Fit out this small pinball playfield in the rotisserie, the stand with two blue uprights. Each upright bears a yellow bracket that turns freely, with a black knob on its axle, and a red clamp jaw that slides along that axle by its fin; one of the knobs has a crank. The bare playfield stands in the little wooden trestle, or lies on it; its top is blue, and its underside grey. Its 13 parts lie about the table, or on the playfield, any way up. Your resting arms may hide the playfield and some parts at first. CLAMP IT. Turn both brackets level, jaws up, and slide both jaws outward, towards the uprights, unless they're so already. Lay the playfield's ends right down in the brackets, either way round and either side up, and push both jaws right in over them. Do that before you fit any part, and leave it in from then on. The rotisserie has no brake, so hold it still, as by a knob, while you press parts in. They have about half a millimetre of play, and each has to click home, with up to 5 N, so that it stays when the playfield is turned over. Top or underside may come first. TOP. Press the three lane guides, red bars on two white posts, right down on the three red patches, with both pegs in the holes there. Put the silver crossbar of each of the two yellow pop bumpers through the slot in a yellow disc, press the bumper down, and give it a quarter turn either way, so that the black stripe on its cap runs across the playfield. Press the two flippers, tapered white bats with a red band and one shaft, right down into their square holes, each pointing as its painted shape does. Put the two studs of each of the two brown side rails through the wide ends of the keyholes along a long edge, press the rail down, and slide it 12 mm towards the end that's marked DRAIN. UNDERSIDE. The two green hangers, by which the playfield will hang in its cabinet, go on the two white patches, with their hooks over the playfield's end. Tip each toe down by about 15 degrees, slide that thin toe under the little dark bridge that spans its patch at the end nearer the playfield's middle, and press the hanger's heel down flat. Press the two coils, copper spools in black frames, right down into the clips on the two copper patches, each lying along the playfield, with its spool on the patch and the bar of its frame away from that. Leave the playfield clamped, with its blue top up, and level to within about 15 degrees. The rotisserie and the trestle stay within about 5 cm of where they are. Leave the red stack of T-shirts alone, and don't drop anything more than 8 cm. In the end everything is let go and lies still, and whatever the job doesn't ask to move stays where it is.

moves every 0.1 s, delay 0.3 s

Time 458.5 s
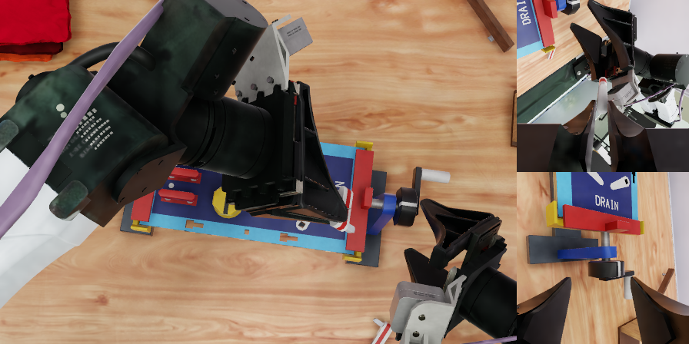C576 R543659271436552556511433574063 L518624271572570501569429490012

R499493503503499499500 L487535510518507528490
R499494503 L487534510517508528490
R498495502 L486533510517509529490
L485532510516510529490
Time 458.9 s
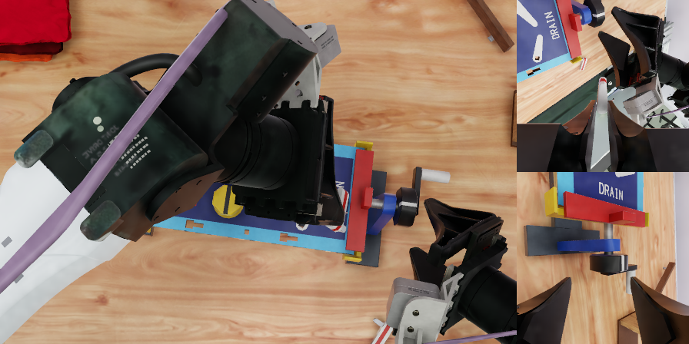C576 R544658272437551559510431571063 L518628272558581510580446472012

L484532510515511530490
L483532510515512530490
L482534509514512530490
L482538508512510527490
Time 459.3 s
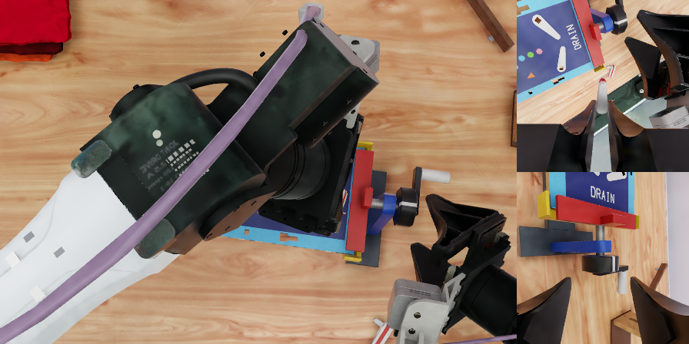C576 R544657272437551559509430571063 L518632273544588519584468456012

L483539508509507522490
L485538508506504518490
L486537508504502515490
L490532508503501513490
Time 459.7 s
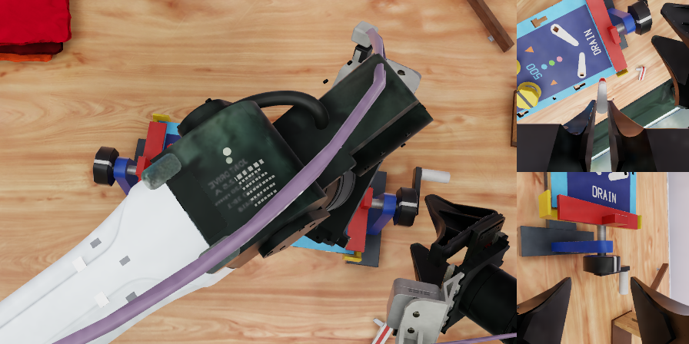C576 R544657272437551558509430571063 L516639273531592525582487445012

L493530507502501511490
L494529506500500510490
L493531505499500510490
L493532505498500511490
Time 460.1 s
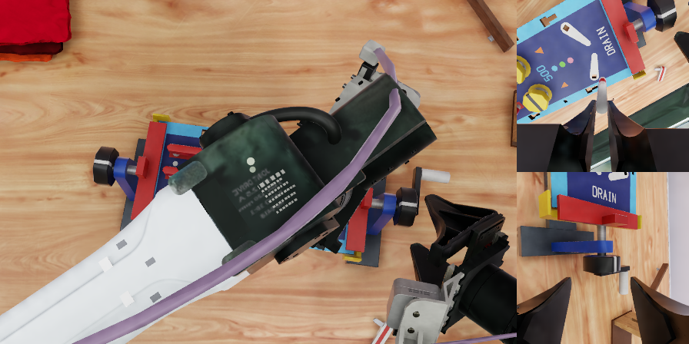C576 R544657272437551558509430571063 L515643274526593526582493443012

L492532504498500511490
L492529504499499510490
L492524504499499509490
L491521504500499509490
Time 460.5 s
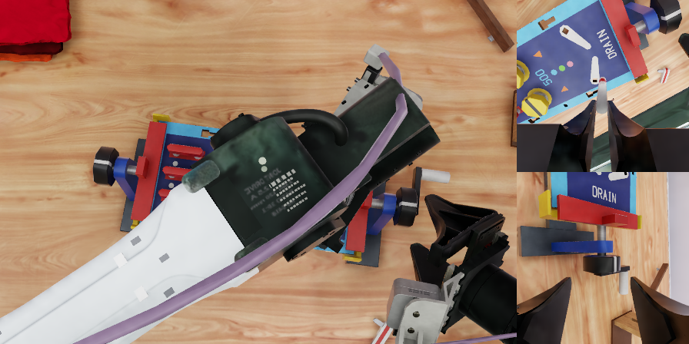C576 R544657272437551558509430571063 L515646274524594525582495443012

L492520504500499508490
L492520504500499508490
L492520504500499508490
L492518503499499508490
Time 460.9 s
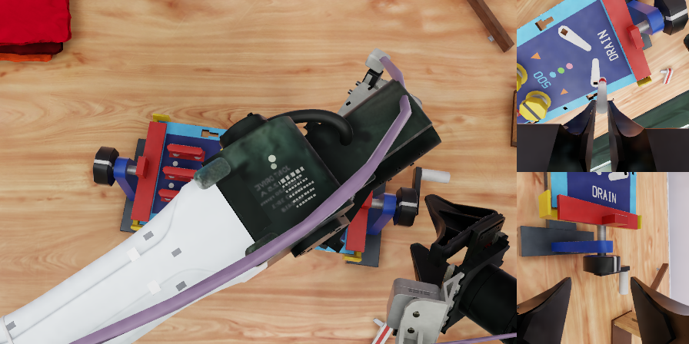C576 R544657272437551558509430571063 L515647274523594525582495443012

L494514502499500506490
L495506500500500503490
L496499499
L497496499
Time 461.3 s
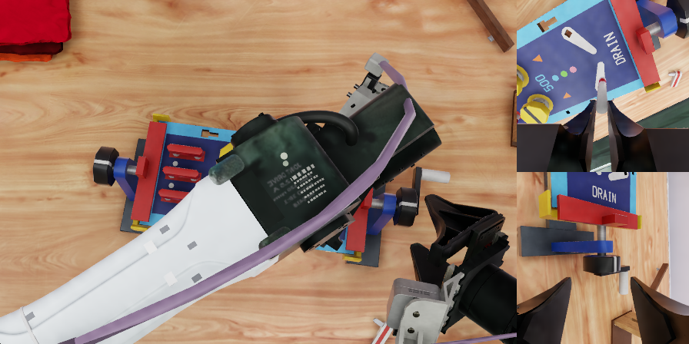C576 R544657272437551558509430571063 L514652275517595525582500443012

L499493500
L499493500
L500493499
L500493499
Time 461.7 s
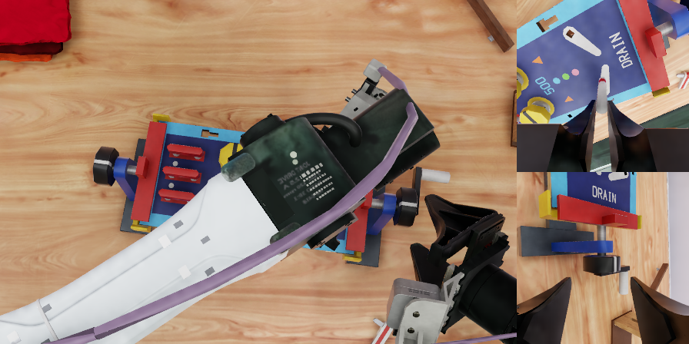C576 R543657272437551559509430571063 L513653275516596525582501443012

L500493499
L500494499
L500494499
L500495499
L500497500
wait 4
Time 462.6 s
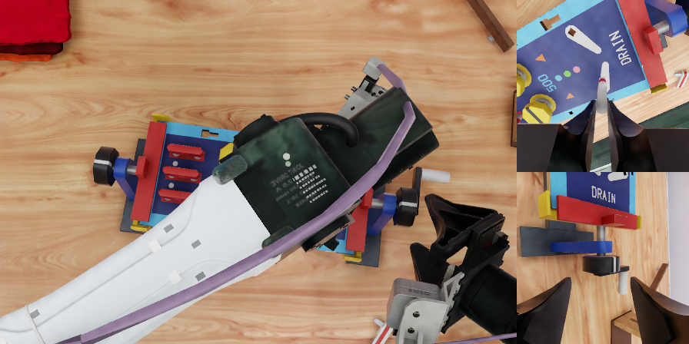C576 R543657272437551559509430571063 L513652275517595525582501443012

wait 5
R496504505 L501503499499500501490
R493507509 L502505499
R490510511 L502506499
R493509511 L503506500
R496507510 L503507500499500501490
R499506510502503499500 L503508500
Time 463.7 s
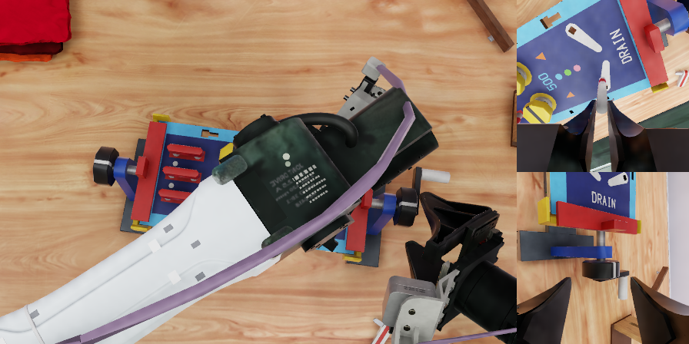C576 R541658273435551556508431572063 L513652275516595525582501443012

R500508509501503499500 L504509500498501502490
R500509508501503499500 L504510500
R501510507500503498500 L504510500
R501510506500503498500 L504512499
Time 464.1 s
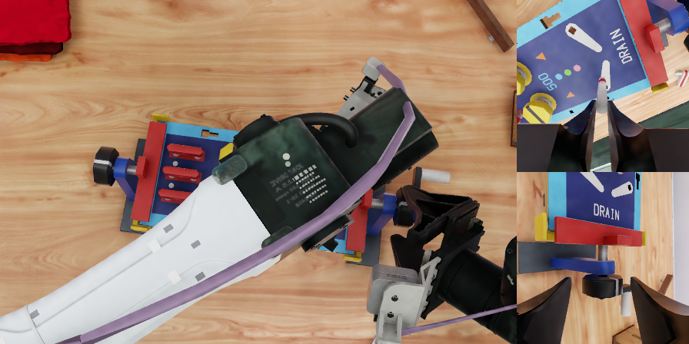C576 R538660276434551555508431572063 L513652275516595525582501443012

R503508504500504498500 L503512499
R505506503501504498500 L503511499
R506505502501504498500 L503511499
R507507501500504498500 L503512499
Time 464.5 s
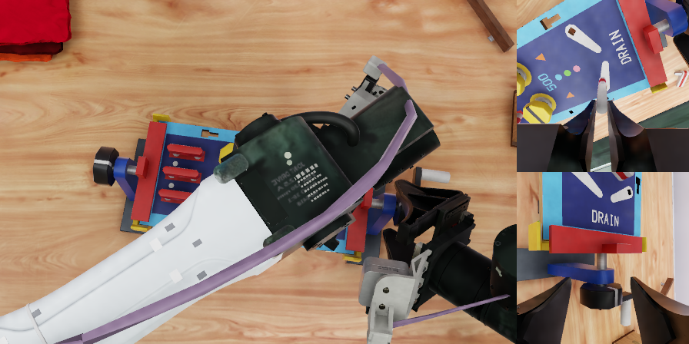C576 R536661277434551555507432573063 L513652275516595525582501443012

R507508501499503498500 L503510499
R507508500499503498500 L503507499
R506507500499503498500 L502501500
R505505500500502498500 L501498500
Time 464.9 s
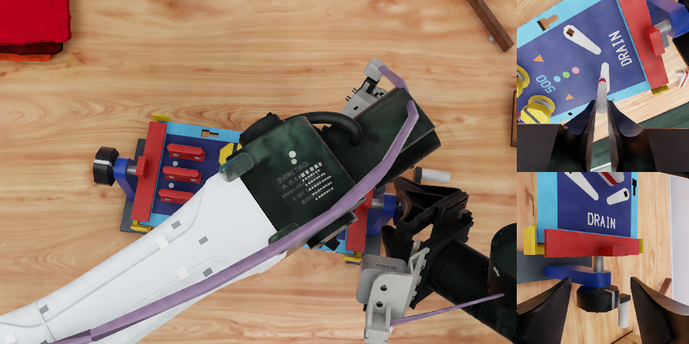C576 R536661278434550556508431572063 L513654275514596523582502443012

R503502501 L501497501
L501498501
L501497501
L501498501
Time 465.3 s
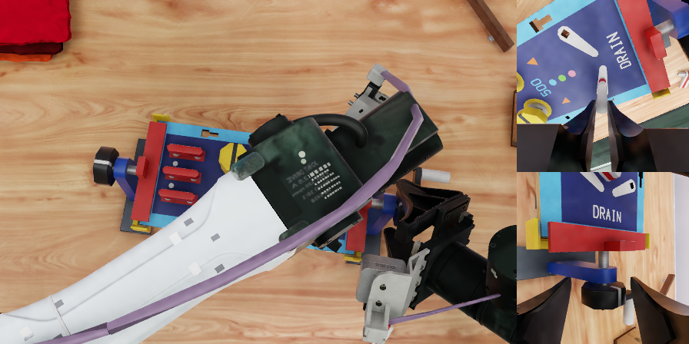C576 R538663277436552557509431572063 L513655275514596523582502442012

L501498501
L501498501
L501498501
hold
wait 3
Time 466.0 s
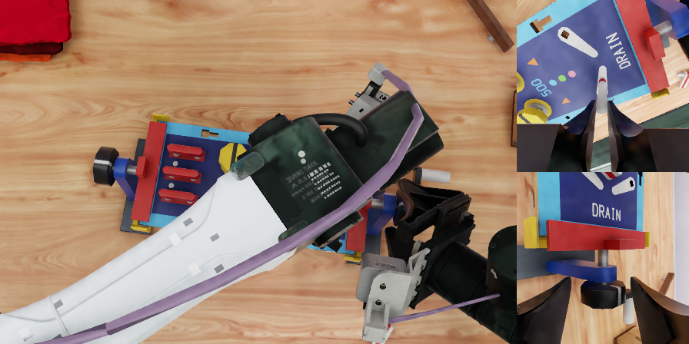C576 R538663278437552557509431572063 L514655275514596523582501442012

R500500500500500500460 L500498502
R500500500500500500460 L500496504501499499490
R500500500500500500460 L500497503
R500500499500500500460 L498499502
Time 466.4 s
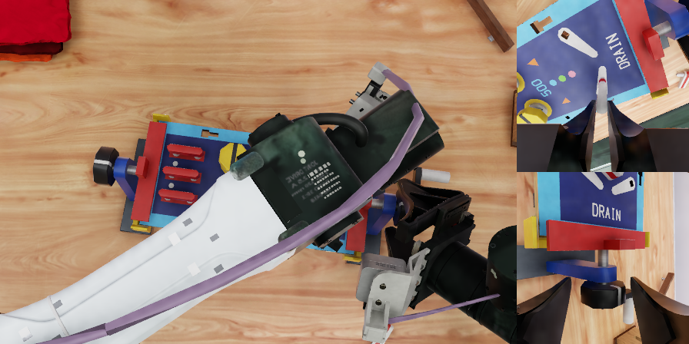C576 R538663278437552557509431572054 L514654275515596523582501442012

R500500499500500500460 L498500502
R500500500500500500460 L498500502
L498500502
L498500501
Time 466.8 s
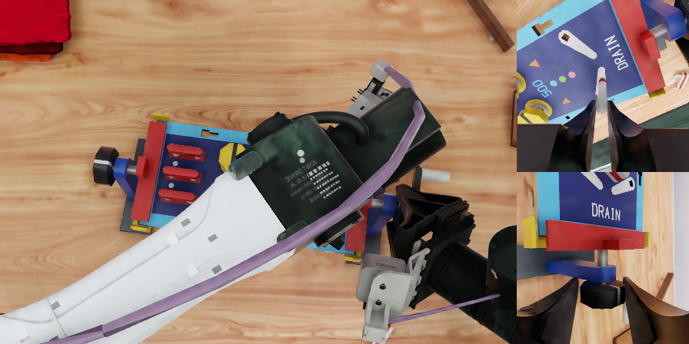C576 R538663278437552558509431572047 L514654275516596524582501442012

L498500501
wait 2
L499502500
L499504500
L499505500499499501490
L499507500
L499508499499500502490
L499510499
L499512499498500503490
L498515500497499504490
L498515500498499504490
L499514499498500503490
L499511499498500503490
L498510500498500503490
L498510499498500502490
L498510499
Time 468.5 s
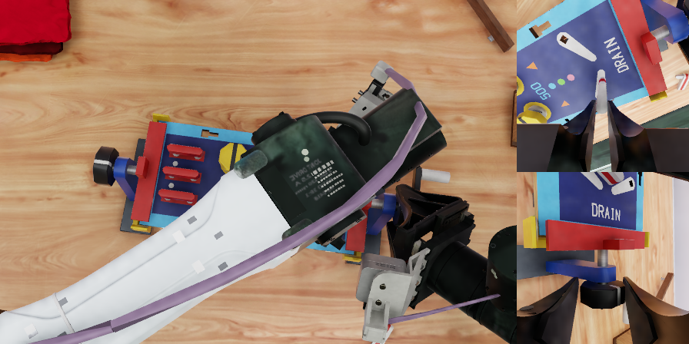C576 R538663278437552558509431572047 L514655275515596523582501442012

L499509499
L499509499
L499509499
L499508499
L499508499
L499508499
L499507499
L499506500
hold
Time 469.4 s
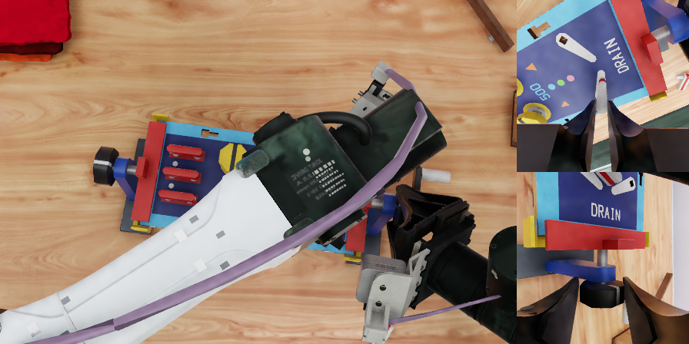C576 R538662278437552558508430571047 L514655275514596523582501442012

L500495500
L500495500
L500495500
L500495500
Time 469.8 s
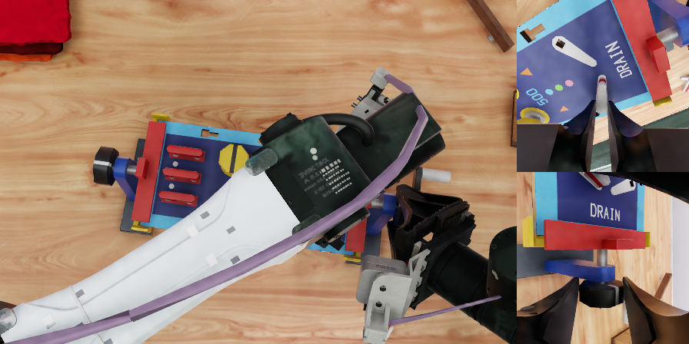C576 R538662278437551558508430571046 L514658275512597521581502442012

L500495501
L500496500
L500496500
L500496500
L500496500
L499498500
L498500499502499499490
L498503499
L497505499
L497507498
L496509497501499500490
L496511497
L495513497501499501490
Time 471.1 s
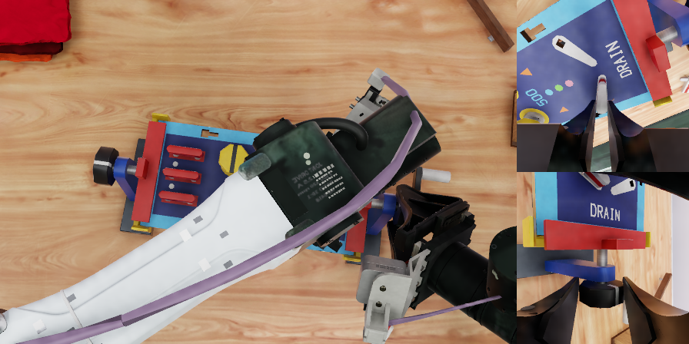C576 R538662278437551558508430571046 L514659275514596523581502442012

L495513497
L495512497500499503490
L496512497499499504490
L495512497499499504490
